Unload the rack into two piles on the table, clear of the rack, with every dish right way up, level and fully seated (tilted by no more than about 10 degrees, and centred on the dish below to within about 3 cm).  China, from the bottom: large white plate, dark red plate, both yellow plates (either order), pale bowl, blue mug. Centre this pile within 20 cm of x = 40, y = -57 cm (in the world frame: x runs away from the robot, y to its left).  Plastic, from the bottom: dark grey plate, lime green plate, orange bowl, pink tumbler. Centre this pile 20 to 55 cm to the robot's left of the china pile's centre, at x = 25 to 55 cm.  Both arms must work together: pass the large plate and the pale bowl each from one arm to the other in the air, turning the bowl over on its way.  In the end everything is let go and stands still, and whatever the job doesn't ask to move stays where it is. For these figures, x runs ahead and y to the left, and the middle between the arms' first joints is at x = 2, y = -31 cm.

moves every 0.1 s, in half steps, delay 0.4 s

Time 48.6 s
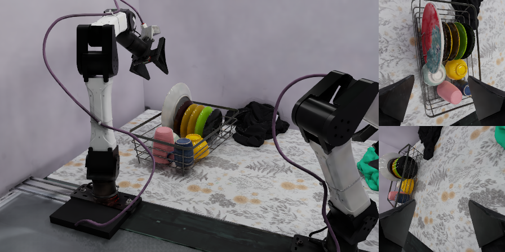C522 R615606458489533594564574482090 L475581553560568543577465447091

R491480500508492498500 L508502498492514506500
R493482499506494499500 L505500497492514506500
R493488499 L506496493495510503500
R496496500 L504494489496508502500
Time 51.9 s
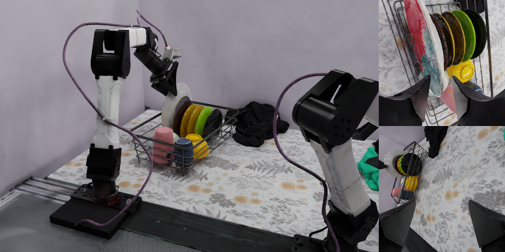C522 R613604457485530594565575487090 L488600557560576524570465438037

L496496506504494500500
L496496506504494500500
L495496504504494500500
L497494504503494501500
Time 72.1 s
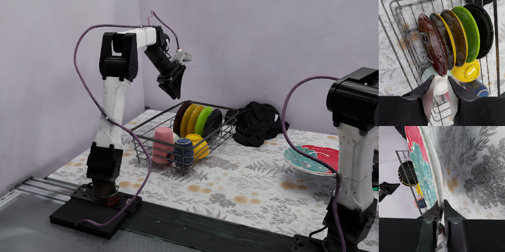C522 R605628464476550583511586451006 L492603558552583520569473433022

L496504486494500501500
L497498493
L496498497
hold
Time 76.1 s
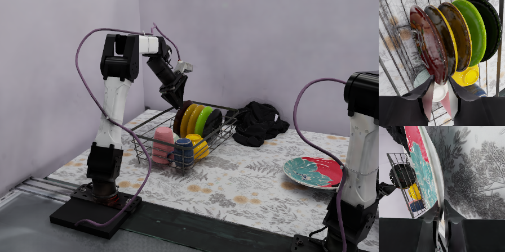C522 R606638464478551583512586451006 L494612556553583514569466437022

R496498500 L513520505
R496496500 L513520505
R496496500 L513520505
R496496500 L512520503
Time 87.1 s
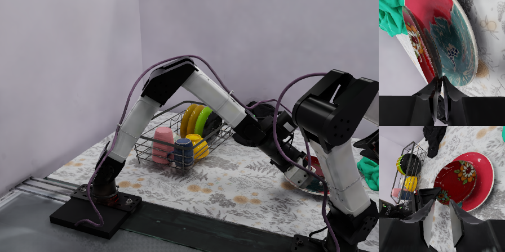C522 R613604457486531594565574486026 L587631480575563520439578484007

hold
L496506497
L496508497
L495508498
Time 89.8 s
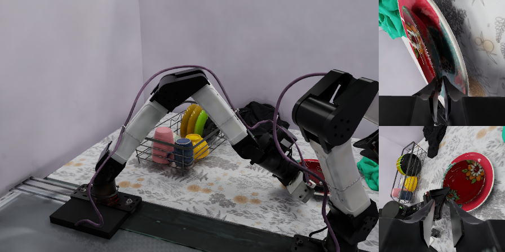C522 R613604457486531594565574486026 L590640481581555522446584488007

hold
hold
hold
L501496502500500500517
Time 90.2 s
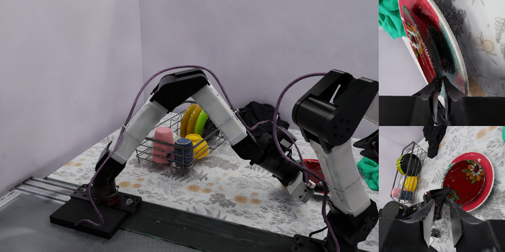C522 R613604457486531594565574486026 L590640481581554522447584488007

L504494503501500502517
L501492502498500510515
L494496501495500522500
L486490498492500535500
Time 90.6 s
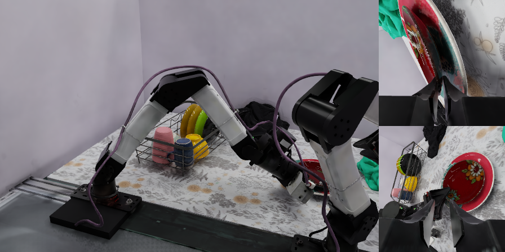C522 R613604457486531594565574486026 L590640481581554522447584488007

L476484496491500542500
L454474495486498542500
L431464495484496541500
L406440498478490533500
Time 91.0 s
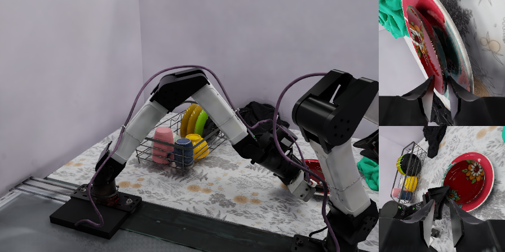C522 R613604457486531594565574486026 L591639481581555522447584488022

L397412502473484522500
L384396508466476512500
L363408518459468512500
L347442532454462519500
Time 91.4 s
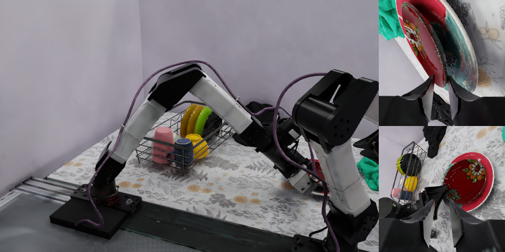C522 R613604457486531594565574486026 L588635481572566522436575486022

L341464539449460524500
L344480540446460525500
L344486535445460524500
L357496529447464523500
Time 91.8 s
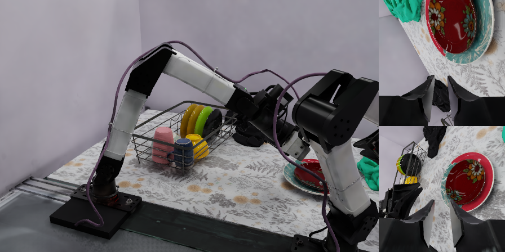C522 R613604457486531594565574486026 L578612482575563522443578473022

L369506522448468522500
L381516518448472522500
L385520518450472521500
L388516521449472519500
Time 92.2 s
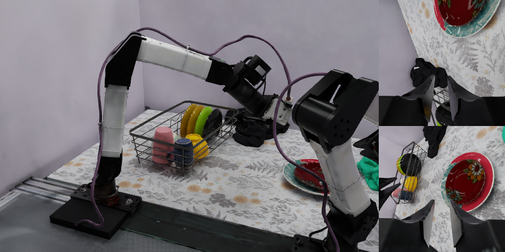C522 R613604457486531594565574486026 L564600490573564525451573452022

L390506520450472517500
L394500523449470513500
L398494523448470511500
L401494524446470508500
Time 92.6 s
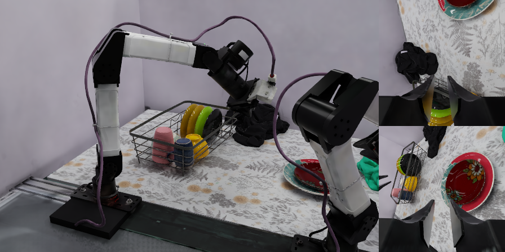C522 R613604457486531594565574486026 L551595498569568525461564434022

L400498522446470508500
L402504522443470507500
L406506520443470505500
L412508519440468504500
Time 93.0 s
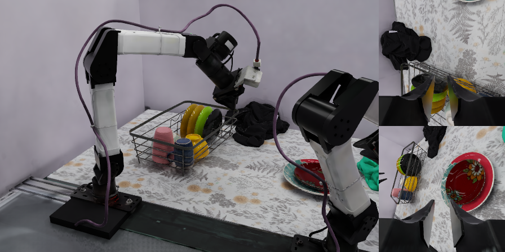C522 R613604457486531594565574486026 L538592508565571526475552419022

L415516517439468502500
L420528518435468504500
L422538517433468503500
L426540517432468501500
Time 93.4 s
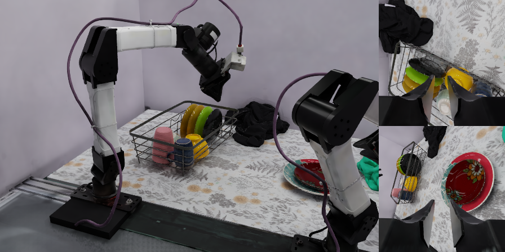C522 R613604457486531594565574486026 L527588519564573526492540409022

L430538515431466499500
L433538513430466497500
L439536511429464495500
L442540507429464494500
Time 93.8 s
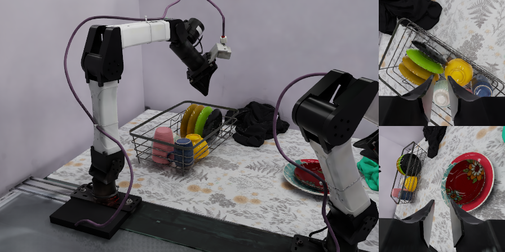C522 R613604457486531594565574486026 L517588531562574526511525404022

L443542505428462492500
L447542500430462491500
L451542499429460489500
L455540494431462488500
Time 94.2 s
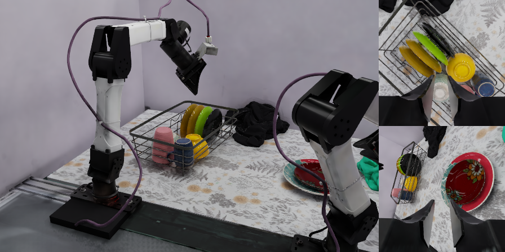C522 R613604457486531594565574486026 L508592542559577524530507405022

L462538489432464487500
L473528475439472489500
L481526469444476489500
L488522464448480489500
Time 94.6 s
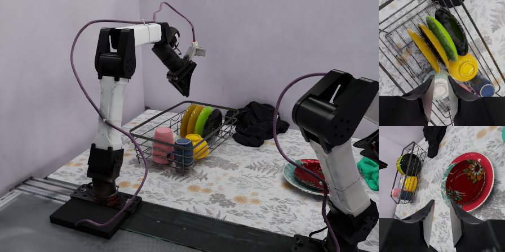C522 R613604457486531594565574486026 L500598551558579521548488413022

L490520465453480489500
L492522464456484492500
L496520464461488492500
L503522463464490493500
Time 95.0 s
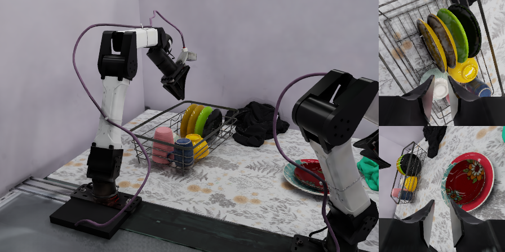C522 R613604457486531594565574486026 L496602555558580518558475422022

L504522465465492492500
L503518463467494491500
L504520461468496493500
L503522459468496493500
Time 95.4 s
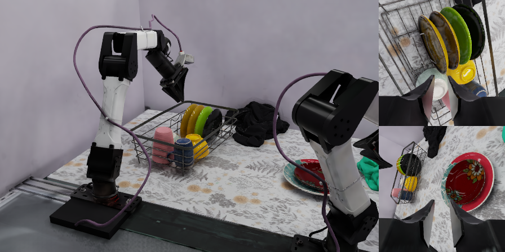C522 R613604457486531594565574486026 L496605556558580516563468429022

L502522457469498495500
L501522455467498496500
L500522453467498496500
L500520453467498496500
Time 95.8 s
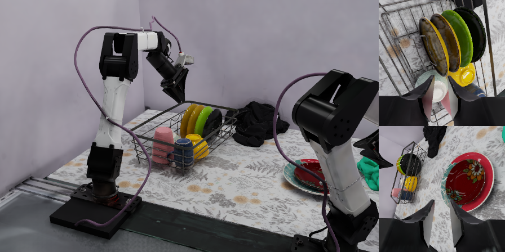C522 R613604457486531594565574486026 L496606557558579517564467431022

L500518453469498495500
L500518453469500495500
L499518454470500497500
L496516458473500499500
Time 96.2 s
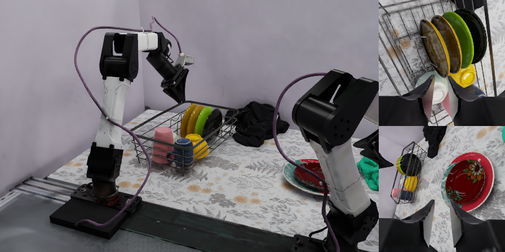C522 R613604457486531594565574486026 L497606558559579517565467431022

L492510464478500501500
L492502473485500500500
L492500482490500502500
L493500490
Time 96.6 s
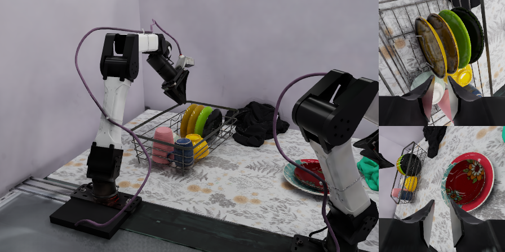C522 R613604457486531594565574486026 L498608556561579512564461433022

L495500498
L497498504
L498498505
L499498507
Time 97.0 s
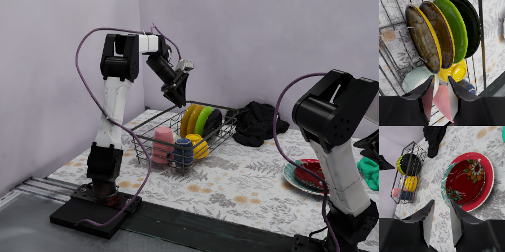C522 R613604457486531594565574486026 L497608552561579506564456437022

L499498507
L499498507
L499498507
L499498507
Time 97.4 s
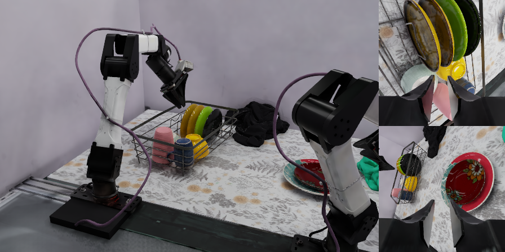C522 R613604457486531594565574486026 L497608551560580505564455438022

L501498506
L501498506
L513510505
L522522505504498500500
L527528505
L527536501
L530534497
L528532498
L522530496
L520530495
L519532493
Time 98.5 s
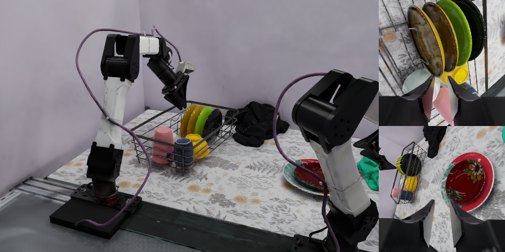C522 R613604457486531594565574486026 L498611553560579507565456438022

L519532493
L521534492
L516530492
L513524490
